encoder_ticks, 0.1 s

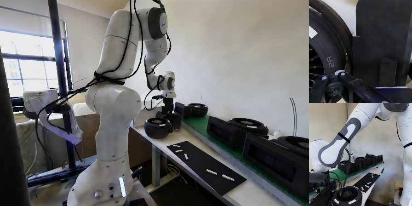R joints 18 15 16 -124 -6 139 102, 469 313 81, 0 1 -100, 89 45 0, 85. Camera -75 -438 381, 48 85 -20, 87 -49 1
2251,2222,2229,634,1978,3632,3210,85

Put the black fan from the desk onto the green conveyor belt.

2250,2217,2229,632,1979,3630,3210,85
